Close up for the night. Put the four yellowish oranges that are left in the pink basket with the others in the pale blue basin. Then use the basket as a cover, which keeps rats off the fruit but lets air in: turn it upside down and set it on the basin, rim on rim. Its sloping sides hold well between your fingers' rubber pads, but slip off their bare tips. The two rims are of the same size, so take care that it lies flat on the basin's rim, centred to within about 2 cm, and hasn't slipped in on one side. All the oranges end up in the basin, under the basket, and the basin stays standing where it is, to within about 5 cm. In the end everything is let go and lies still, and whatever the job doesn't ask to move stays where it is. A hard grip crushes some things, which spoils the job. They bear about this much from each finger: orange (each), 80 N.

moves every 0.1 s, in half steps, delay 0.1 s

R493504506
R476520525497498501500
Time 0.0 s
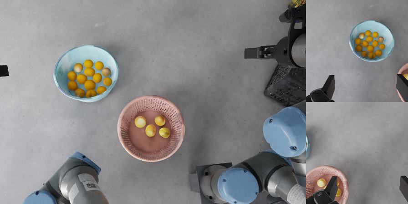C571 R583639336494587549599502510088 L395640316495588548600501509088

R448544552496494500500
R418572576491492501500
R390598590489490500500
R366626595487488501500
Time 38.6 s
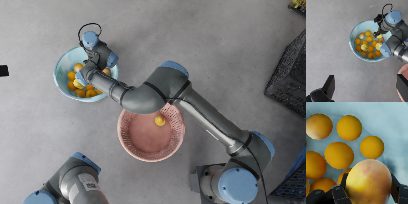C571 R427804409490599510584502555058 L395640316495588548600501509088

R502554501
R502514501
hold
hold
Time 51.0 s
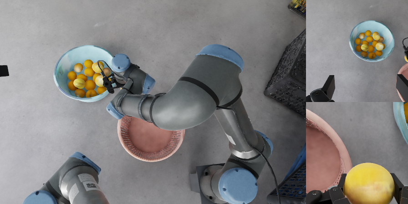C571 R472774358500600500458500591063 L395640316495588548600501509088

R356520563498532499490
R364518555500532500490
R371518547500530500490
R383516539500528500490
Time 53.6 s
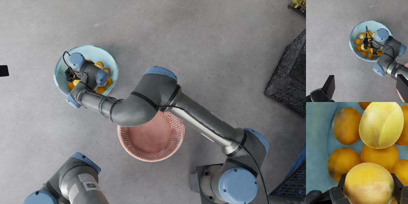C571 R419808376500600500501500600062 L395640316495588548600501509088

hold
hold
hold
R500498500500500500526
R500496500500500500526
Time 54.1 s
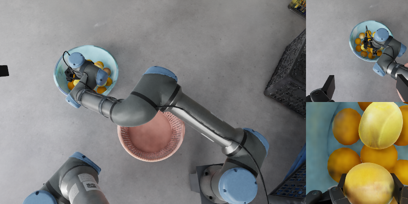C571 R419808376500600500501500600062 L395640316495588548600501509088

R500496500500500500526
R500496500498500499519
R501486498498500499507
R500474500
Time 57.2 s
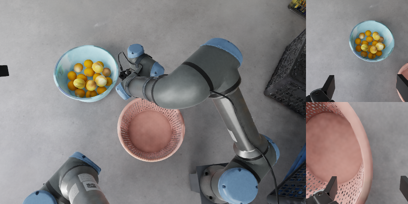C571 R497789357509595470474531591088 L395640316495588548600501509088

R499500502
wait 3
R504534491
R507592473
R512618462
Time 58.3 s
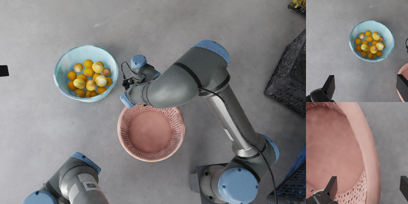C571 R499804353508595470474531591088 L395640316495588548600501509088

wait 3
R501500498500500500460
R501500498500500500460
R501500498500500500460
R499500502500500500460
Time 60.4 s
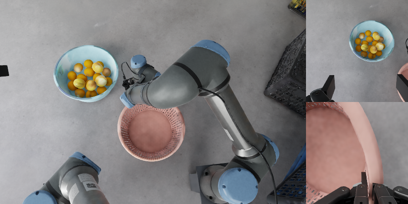C571 R499802352509595470474532591007 L395640316495588548600501509088

R514390519509502495494
R525380532521508487494
R532392542528512481494
R541410548535514478494
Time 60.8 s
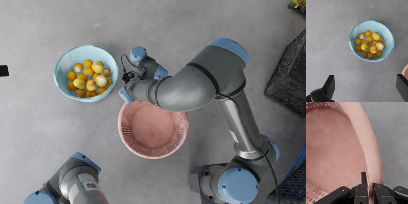C571 R502784356513596477478526594007 L395640316495588548600501509088

R540422550535512478494
R539430547535512478494
R535434545534514477494
R536436543533514479494
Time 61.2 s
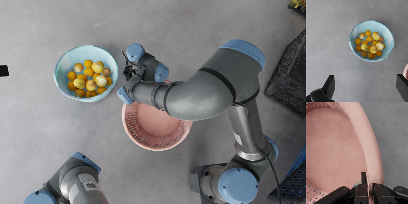C571 R509770365526597497488506599007 L395640316495588548600501509088

R534438543535514480494
R535438541535512478494
R533440540535514478494
R535440541534514477494
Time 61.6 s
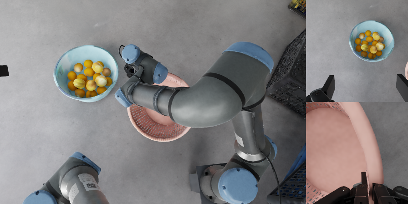C571 R516759373539591515496485599007 L395640316495588548600501509088

R535440541535514480494
R534438543535512478494
R533436545535512478494
R537432546534512477494
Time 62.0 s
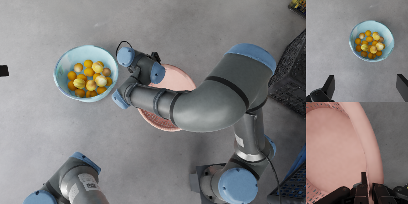C571 R523749381554579530501464593007 L395640316495588548600501509088

R536428548535514480494
R541422552535514480494
R544416556535514478494
R543422551529510482494
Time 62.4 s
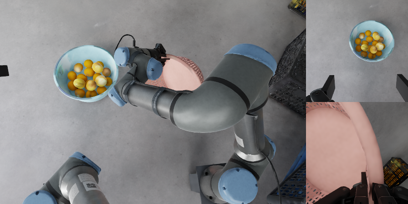C571 R530736389567563540502445583007 L395640316495588548600501509088

R537430546523508486494
R521460526511504494494
R508480512505502498494
hold
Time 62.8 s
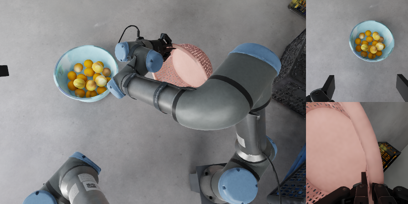C571 R536726396573552544501435576007 L395640316495588548600501509088

hold
R500496500
R500496500
hold
hold
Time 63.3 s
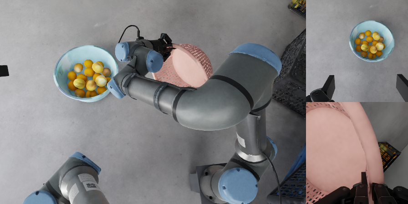C571 R536726396573552544501435576007 L395640316495588548600501509088

hold
R499498502
R498498510507500499494
R495496522515498495494
R489494532525496493494
R484494539530494491494
R476492546536494491494
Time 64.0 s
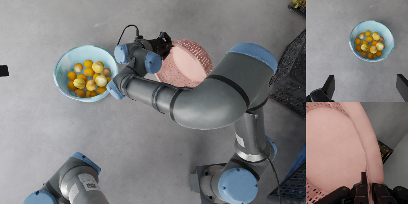C571 R535724400574545550498427568007 L395640316495588548600501509088

R469490552543492492494
R459486554549488493494
R451484555553482492494
R436482553557476494494
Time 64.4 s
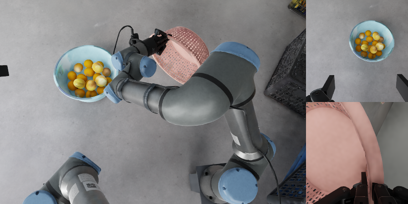C571 R529722410572525565490411545007 L395640316495588548600501509088

R423482548558472496494
R410482542559468499494
R399484533558462501494
R387488521560456502494
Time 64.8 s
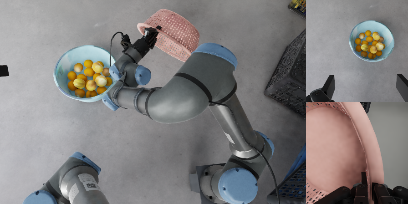C571 R515718418559496581484402507007 L395640316495588548600501509088

R377494508557450505494
R370502495554446506494
R363508481549442508494
R361516465544438508494
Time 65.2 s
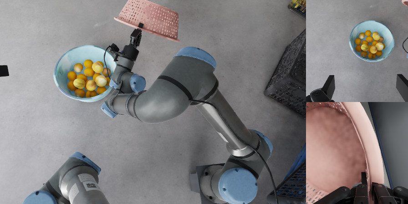C571 R492716420531466589491406467007 L395640316495588548600501509088

R362522452540436508494
R367530439535434509494
R371538430530434506494
R381544421524436506494
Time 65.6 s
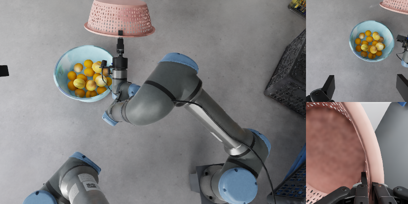C571 R467719410498444583515418445007 L395640316495588548600501509088

R391550419518438503494
R403552415516442504494
R415552418512446503494
R429550422508452501494
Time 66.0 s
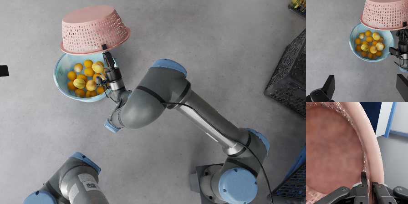C571 R447728395469435569538425446007 L395640316495588548600501509088

R442546432504458500494
R455538442504466500494
R469530456503476499494
R483520473503486499494
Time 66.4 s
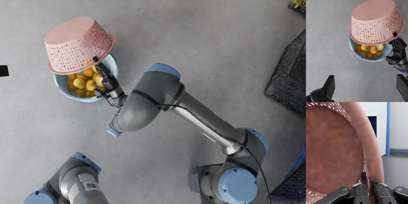C571 R437735383453432557551427455007 L395640316495588548600501509088

R493512491
R499508497
R501504503
R502504501
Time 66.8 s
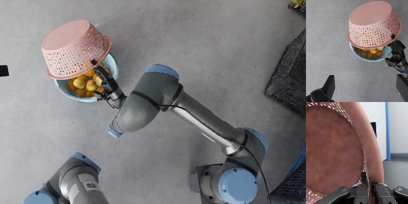C571 R435736381451432554553427456007 L395640316495588548600501509088

R502504501
R502504501
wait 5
R495510502
R488520503
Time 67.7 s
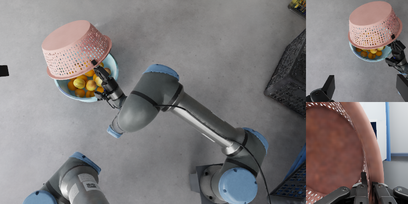C571 R435737381451432554553427457007 L395640316495588548600501509088

R488520503
R491522496
R494524493499500502494
R495532491
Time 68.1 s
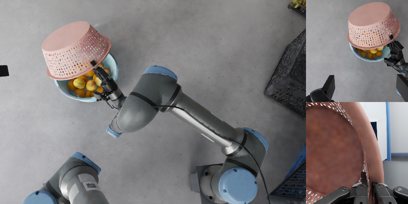C571 R434741381451432554553427457007 L395640316495588548600501509088

R497530492501500503494
R499528493
R498524495
R498520495
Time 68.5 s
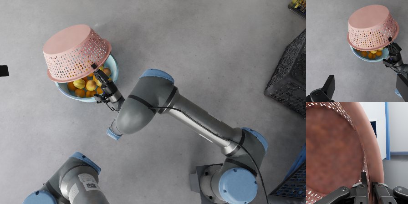C571 R433745380452431554554428456007 L395640316495588548600501509088

R501518494
R503514493
R503514493498500495494
R504518491493500491494
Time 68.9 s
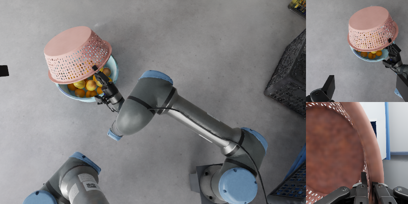C571 R434749380452431554554428456007 L395640316495588548600501509088

R505526489488498486494
R505524487486498487494
R505526487487498486493
R505526487487498486492
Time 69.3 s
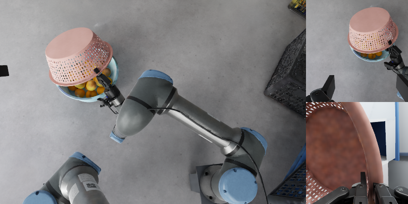C571 R435754378447439558549421462010 L395640316495588548600501509088

R505526487488498486490
R505528487487498486489
R505528487487498486488
R505528489487498486487
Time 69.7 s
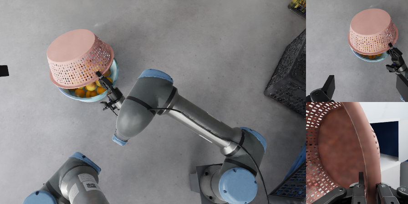C571 R437759376441448562542415469015 L395640316495588548600501509088

R505528489487498486485
R505528489487498486484
R505528487488498488483
R502518490492500492481
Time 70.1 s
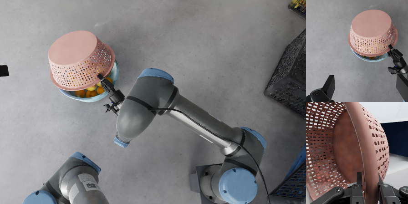C571 R438764374436459565534409477020 L395640316495588548600501509088

R501518492492500492481
R501516492491498490480
R503520493491498490490
R503516493493498491490
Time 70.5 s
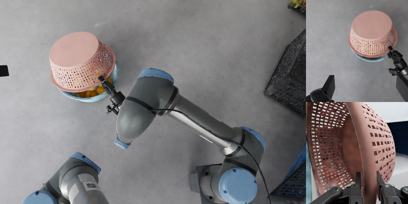C571 R439768373434466567530406482022 L395640316495588548600501509088

R503516493492500492490
R503516493492498492490
R501514494494498493490
R501514494494498493490
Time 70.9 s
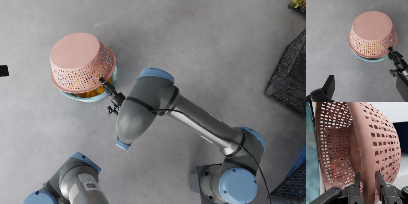C571 R439771372432472568526404486025 L395640316495588548600501509088

R502512496494500493490
R502510494493500495490
R502508496495500496490
R500508496495500496490
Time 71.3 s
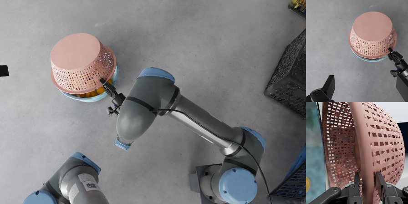C571 R440773371431476569522403489026 L395640316495588548600501509088

R500508496
R500506496497498497490
R502504496497498497490
R502506496
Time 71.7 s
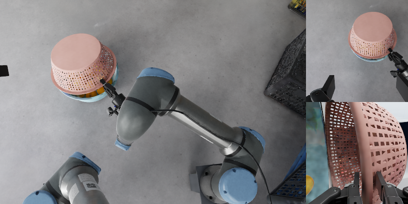C571 R440774371431479569521403491026 L395640316495588548600501509088

R502504496497500497490
R500506496
R500506496498500495490
R499506497
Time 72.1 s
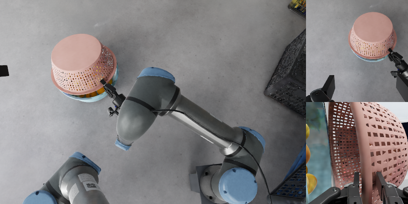C571 R440775371430481569519402492027 L395640316495588548600501509088

R501506498498500495490
R502506496
R502506496495498496490
R500506496
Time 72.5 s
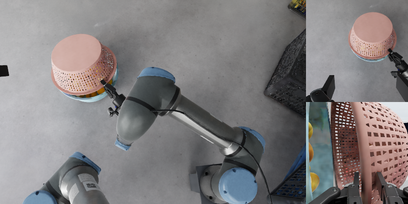C571 R440776370430483569517402493027 L395640316495588548600501509088

R500506496
hold
hold
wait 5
R503506499497500497514
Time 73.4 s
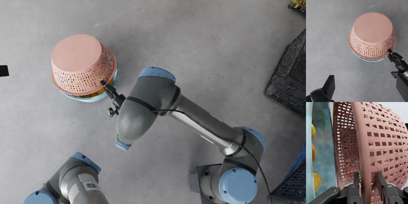C571 R440777370429485569516402495027 L395640316495588548600501509088

R503510497494500493500
R504514495489500489500
R502510494486498487500
R502512494483498484490
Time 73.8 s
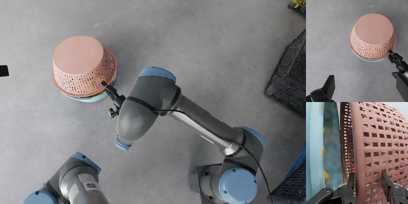C571 R441780369428492569511401500041 L395640316495588548600501509088

R502512494480498481490
R504514495481498479491
R502514494480498481500
R502514494483498484500
